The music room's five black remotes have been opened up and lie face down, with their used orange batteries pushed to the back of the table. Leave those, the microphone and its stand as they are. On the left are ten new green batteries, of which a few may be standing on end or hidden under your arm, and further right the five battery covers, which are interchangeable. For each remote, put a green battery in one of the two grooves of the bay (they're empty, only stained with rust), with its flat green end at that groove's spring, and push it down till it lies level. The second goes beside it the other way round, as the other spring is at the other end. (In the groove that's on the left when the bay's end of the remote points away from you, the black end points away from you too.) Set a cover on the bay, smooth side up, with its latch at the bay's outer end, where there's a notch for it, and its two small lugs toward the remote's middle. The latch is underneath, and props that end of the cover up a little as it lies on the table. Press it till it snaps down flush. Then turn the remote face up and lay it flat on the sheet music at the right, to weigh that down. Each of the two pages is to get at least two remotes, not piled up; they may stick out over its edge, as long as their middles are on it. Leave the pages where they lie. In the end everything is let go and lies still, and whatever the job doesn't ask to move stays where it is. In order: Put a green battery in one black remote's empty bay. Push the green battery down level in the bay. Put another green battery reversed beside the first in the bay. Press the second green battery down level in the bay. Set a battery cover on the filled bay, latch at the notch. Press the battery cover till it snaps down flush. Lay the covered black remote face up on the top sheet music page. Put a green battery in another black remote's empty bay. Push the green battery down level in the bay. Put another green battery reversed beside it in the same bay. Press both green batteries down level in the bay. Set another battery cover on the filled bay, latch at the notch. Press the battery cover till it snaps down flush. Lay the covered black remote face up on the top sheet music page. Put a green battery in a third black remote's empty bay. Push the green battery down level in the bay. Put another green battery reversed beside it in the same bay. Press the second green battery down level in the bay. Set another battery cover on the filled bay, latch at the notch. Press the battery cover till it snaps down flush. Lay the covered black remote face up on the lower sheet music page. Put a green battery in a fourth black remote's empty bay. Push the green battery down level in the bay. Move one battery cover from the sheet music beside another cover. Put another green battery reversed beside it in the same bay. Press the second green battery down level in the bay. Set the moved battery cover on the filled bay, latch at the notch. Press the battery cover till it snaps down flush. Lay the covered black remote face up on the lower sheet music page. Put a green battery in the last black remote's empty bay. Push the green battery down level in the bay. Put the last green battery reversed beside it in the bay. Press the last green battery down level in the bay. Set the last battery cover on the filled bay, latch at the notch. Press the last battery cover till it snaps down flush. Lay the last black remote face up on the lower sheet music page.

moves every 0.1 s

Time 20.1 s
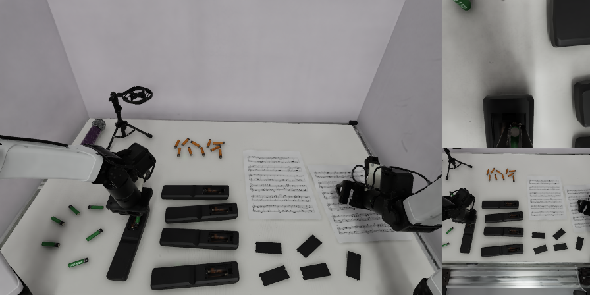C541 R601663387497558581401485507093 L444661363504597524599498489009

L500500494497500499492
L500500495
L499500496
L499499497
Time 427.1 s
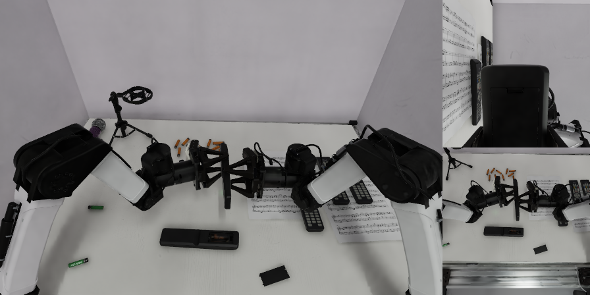C541 R501635373400502502498400503048 L504634386595501532500400501066

R500496500 L500501500499500501524
R500496500
R500496500
R500496500
R500496500
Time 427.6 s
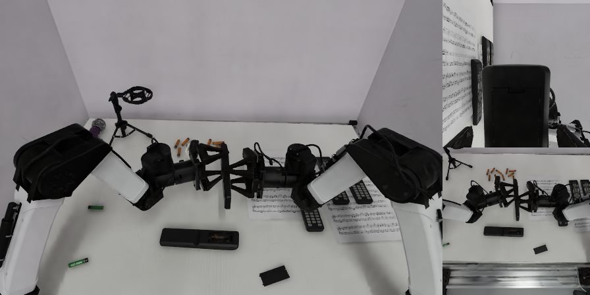C541 R501635373400502502498400503048 L504634386595501532501400501078

R500496500
R500496500
R500496500
R500497500 L500498500
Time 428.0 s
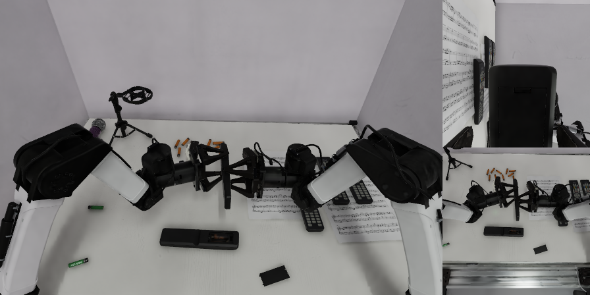C541 R501635373400502502498400502048 L504635386595502532502400502078

R500497500 L500497500
R500497500 L500497500
R500497500 L500497500
L499497500
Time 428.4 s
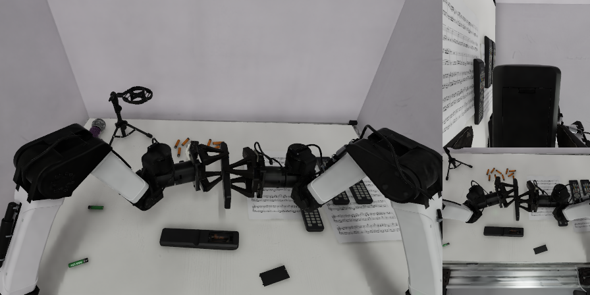C541 R501634373400501502499400502048 L504635386595502532502400502078

L500497500
L500497500
L500498500
L500498500
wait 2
L496500500
L493502499
R501491499502500500490 L482502495
R502484499504500499490 L471503490
R508486499503500493490 L463505486500501502500
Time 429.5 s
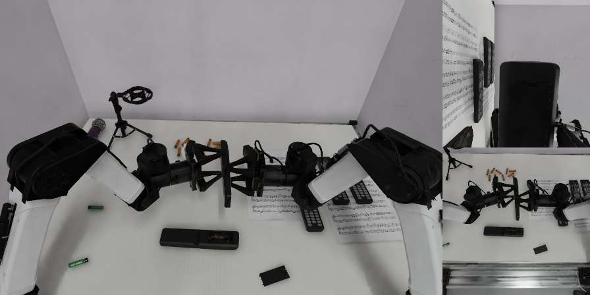C541 R501632373400501502499400498048 L500634386594502533502400502078

R514494499502500486490 L462506484500502503500
R521506499499501479490 L468508481501506508460
R525519499496501473490 L471512477502510512460
R529527500494501469490 L471516473502513518469
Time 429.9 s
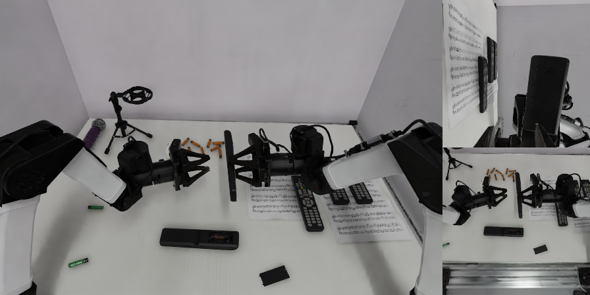C541 R505625373401514503485401491048 L490631383595505531506400499038

R531531499493501467490 L468523469501515522493
R533533495492501466490 L466529465500516525500
R535533491491501466490 L465534462500517527500
R537531489490501467490 L463539460499518527500
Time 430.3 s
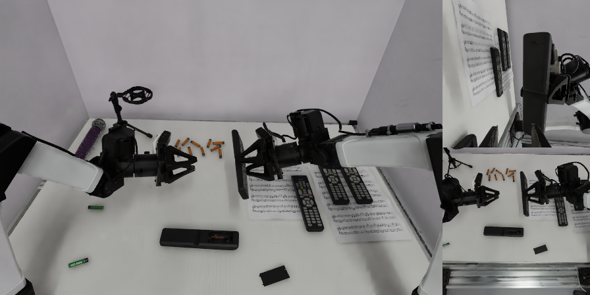C541 R512627375409540506459409490048 L481628377595521523524404488033

R538528488490501467490 L462541458499518528500
R539529488490501467490 L461539458499519527500
R539531488489501467490 L462533459500519525500
R540531488489501467490 L464523462501519523500
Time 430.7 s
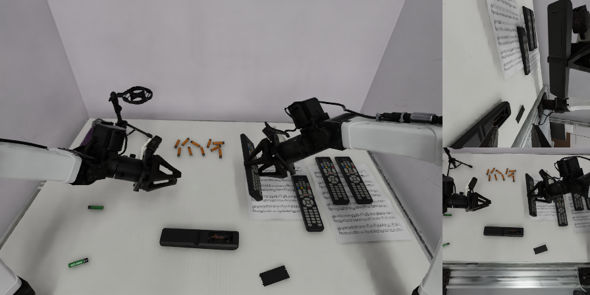C541 R520630375423563508436423492048 L470633369589543513545413479033

R541532488488502466490 L465518463502518521500
R541530489489502467490 L465515464503518520500
R540531489489502467490 L464515465503517519500
R539536489489502467490 L462515468504516520500
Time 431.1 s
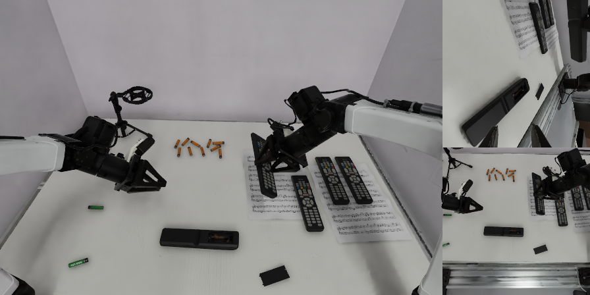C541 R528629377442580512419442493048 L461633363582557506555424465033

R538539490489503468490 L462515468504515519500
R537547490490503468490 L463514469505515519500
R536552489491502468490 L463513469506515518500
R535556489491502468490 L463511471507515518500
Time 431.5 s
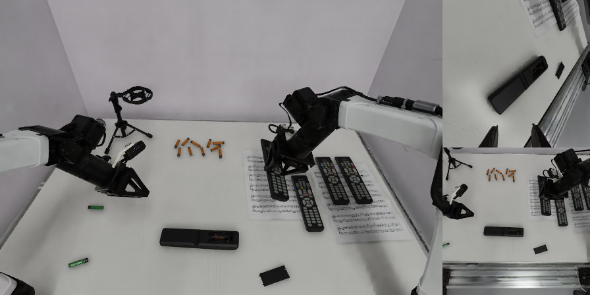C541 R536636378464592514407464495048 L451634356572569504562439450033

R535557490492502468490 L463510472508515517500
R535557490492502469490 L464510472509515517500
R534557490492502471490 L464511472509515516500
R529557487491502476490 L464515471509516516500
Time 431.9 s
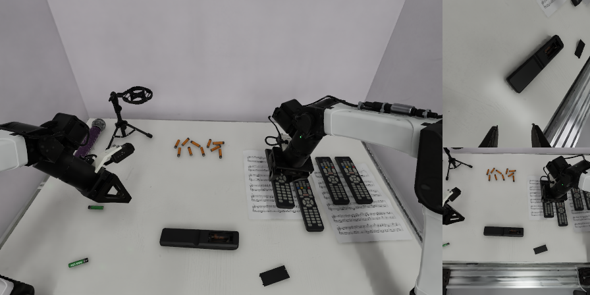C541 R541646379484597516401485496048 L442631352562578510562459433033

R525557484491502481490 L463520470508516516500
R521552482490501486490 L464532468508516516500
R517545482490501489490 L464540467508516515500
R514535483490501491490 L465546467508517514500
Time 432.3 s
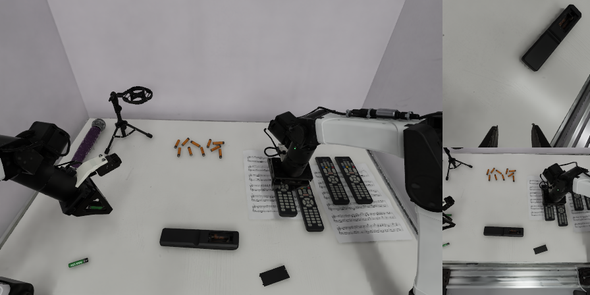C541 R544654379492599515400492496048 L432635346552583517557480421033

R514530483490501492490 L466547469509518513500
R514528482490501492490 L468547471511520512500
R515528481489501492490 L469547472513521511500
R515528480489501492490 L479536479508517508500
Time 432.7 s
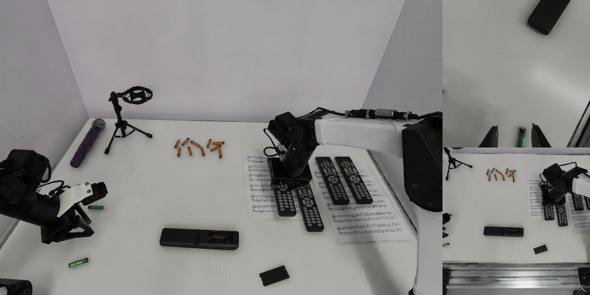C541 R544654379492598515400492496048 L421645339545586524547500412033

R515528480489501491490 L482534479508517507500
R514525481490501492490 L484532480507517506500
R511516486492501494490 L483535478505515505500
R507505491496501497490 L487531477503513503500
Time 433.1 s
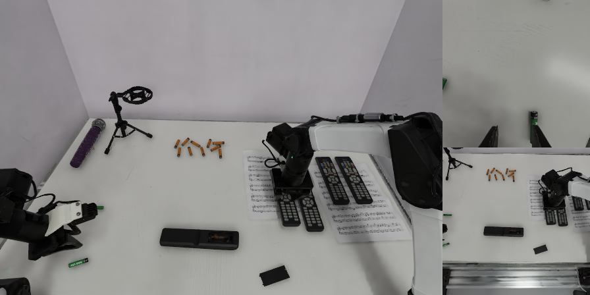C541 R547661375498600507400499497048 L414651336540586531537516408033

R503498496 L493526480501511501500
R501497498 L496524480499509499500
R500497499 L500522480497508497500
R500496500 L502520481497507495500
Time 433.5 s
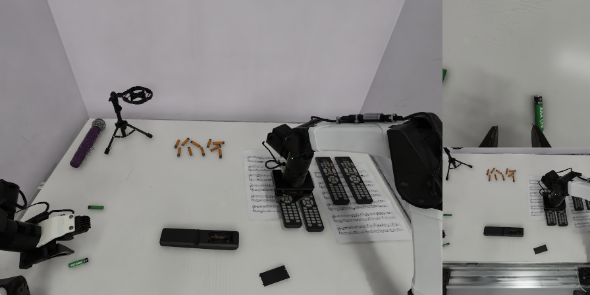C541 R548662374499600506400500497048 L410655334536586535531524408033

R499496501 L505518482496506494500
R499496501 L506518482495503493500
R499496501 L507517482494500492500
R499496501 L507516482493498491500
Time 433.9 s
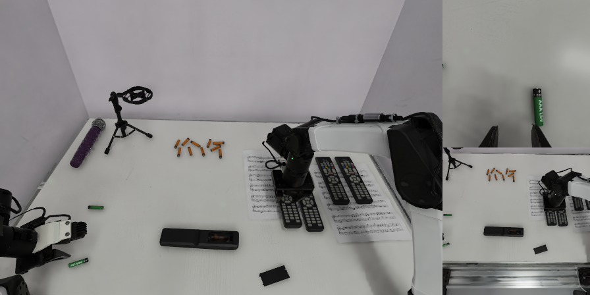C541 R548662374499600506400500497048 L407657333536586536530526408033

R499496501 L509515483492497490500
R499497501 L511513485491497490500
R499497501 L513512485491499490500
R499497501 L513511486491499491500
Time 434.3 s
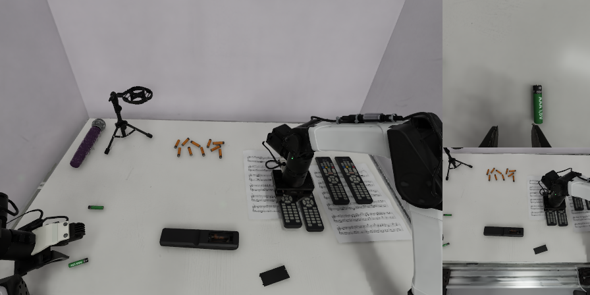C541 R548662374499600506400500497048 L406658333535586537532526409033

R499497500 L513511485491500491500
R499497500 L513511485491500491500
R499498500 L513511485491499491500
L512510486492500491500
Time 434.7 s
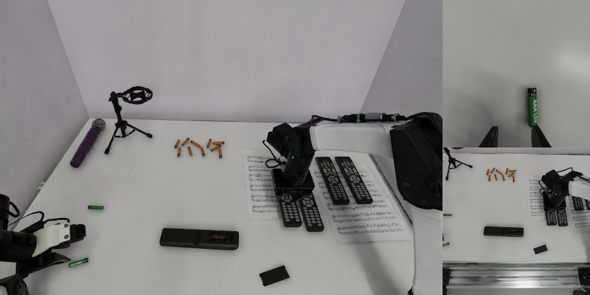C541 R547661374499600507400499497048 L408660331538586535533522408033

L509507489494499493500
L505503494496500496500
L503501497
L501500498
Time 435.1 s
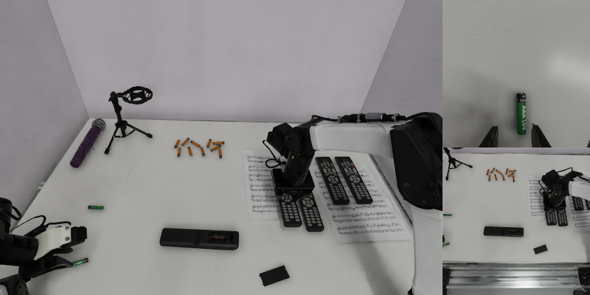C541 R547661374499600507400499497048 L410661330542585532534517408033

hold
hold
hold
hold
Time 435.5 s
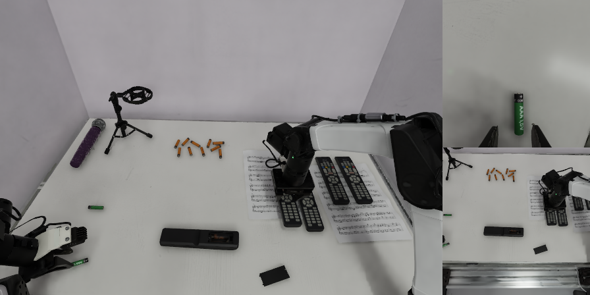C541 R547661374499600507400499497048 L410661329542585531534516408033

hold
R501503500 L499500500
R501505501499501499490 L498500500498500501500
R501510501498501498490 L498506500495500500500
R500513501 L498510501493500499500
R500515502498500498490 L496510503494500499500
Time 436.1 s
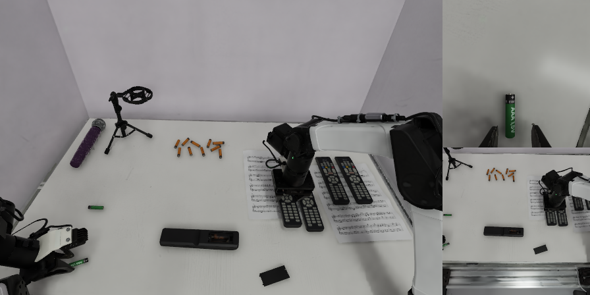C541 R548661374499600507400499498048 L411663327545586524535507407033

R500516502497500498490 L495509506497500500500
R500518502497500498490 L494507509499500501500
R500518502497500498490 L494507509500500502500
R500517503 L495508509499501501500
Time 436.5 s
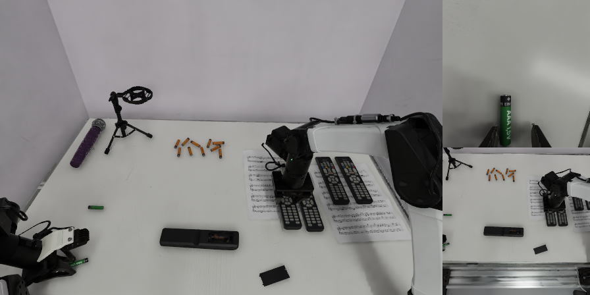C541 R548663374500600505400500498048 L411666327547586518535500406033

R500514503 L494505509
R499513504 L494504508501500502500
R499512504 L494502508502500502500
R499512503 L495503506502501503500
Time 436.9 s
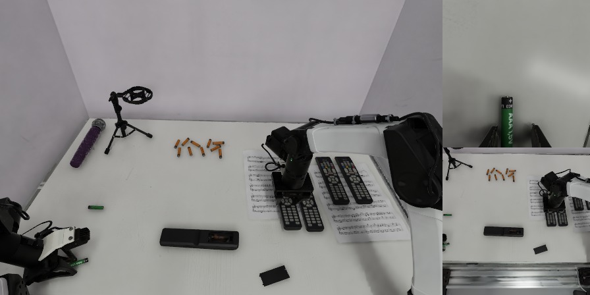C541 R548663374500600504400500498048 L411667328549586516535497406033

R499512503 L495502506502501503500
R499512503 L495502505502501503500
R500511503 L494502505502500504500
R500506503 L494502505502500504500
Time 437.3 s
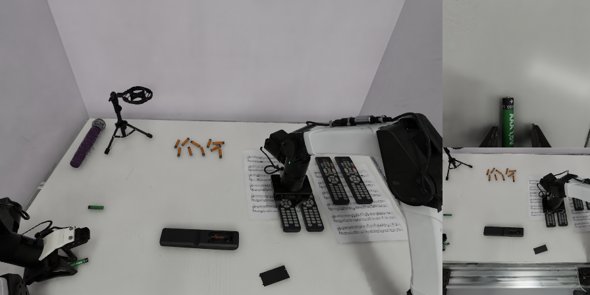C541 R548666374501600503400501498048 L411667328549585516535497406033

R499500503 L494502505502500504500
R500500503 L494502505502500504500
R500500502 L494502504502500503500
R500500502 L494502504501500503500
L495502504501500503500
L495502504501501503500
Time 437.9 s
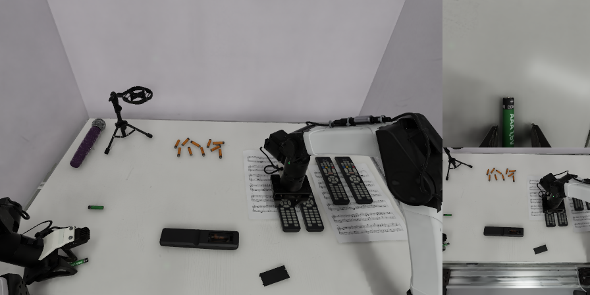C541 R548667374501600503400501498048 L411667328549585516535497406032

L495502503502501503500
L495502503502500503500
L496502503502501503500
L496502503501500503500
L496502503501500503500
L495502503502500503500
R500499500500500500515 L495502503502500503500
R500499500500500500515 L495502503502500503500
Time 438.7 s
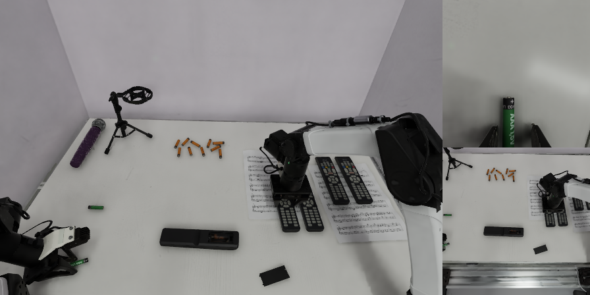C541 R547667374501600504400501498055 L411667328549585516535497406032

R500499500500500500512 L496502503501500503500
L496502503501500503500
L496502503501501503500
L495502503502500503500
R498486502502500501500 L494502505502500504500
R496475505504500502500 L493502506503500505500
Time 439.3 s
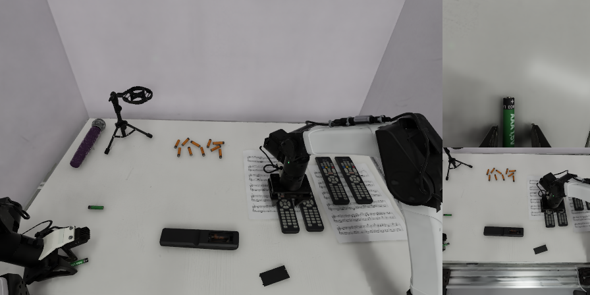C541 R547666375501600505400501498062 L411667328549585516535497406032

R496471506504500503500 L493502506503501505500
R499466503503500502500 L492502507503500505500
R502464498501500500500 L493502507503500504500
R503463495 L493502507504500505500
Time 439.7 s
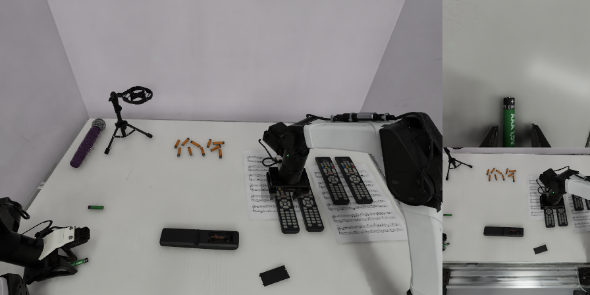C541 R546661377500600506400500498062 L411667328549586516535498406032

R504464494500500500500 L492502508504500505500
R505468493 L493502507503501504500
R505472493 L494502506502500504500
R505475492499500499500 L494502506503501504500
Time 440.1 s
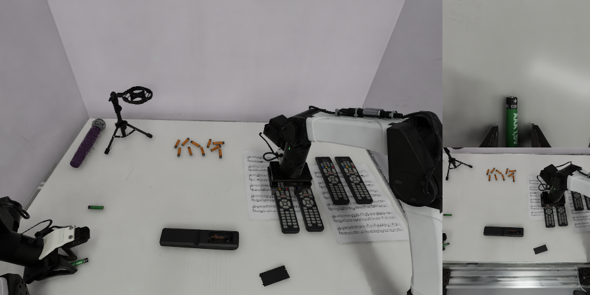C541 R546656377500600505400500498062 L410667328549586517535498406032

R505475492 L494502506503500504500
R505475492499500499500 L493502506503500504500
R506476492 L494502506503500504500
R505478494 L494502505503501504500
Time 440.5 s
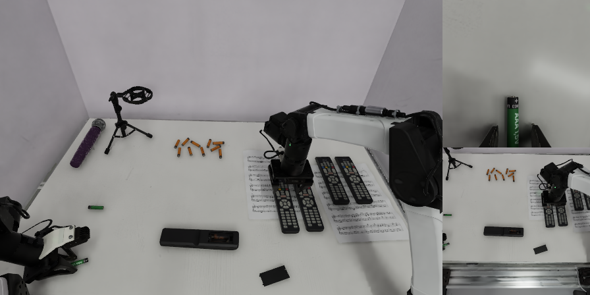C541 R547654376501600503400502498062 L410667329549586517535499406032

R504481495 L495502505503501504500
R503483496 L494502505502500504500
R502483497 L494502505502500504500
R502484497 L494502505502500503500
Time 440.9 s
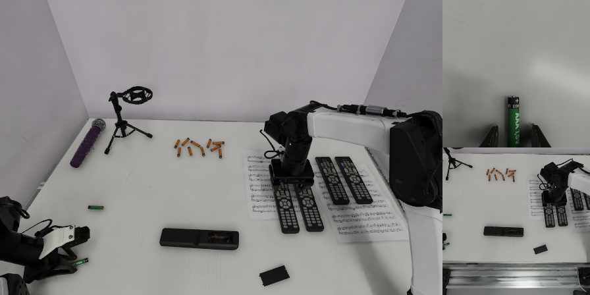C541 R547653376502600502400502498062 L410667329548586517535499406032

R502484497 L494502505502500504500
R502485498 L495501505502500504500
R502489499 L496501503502501503500
R501495499 L495501503501500503500
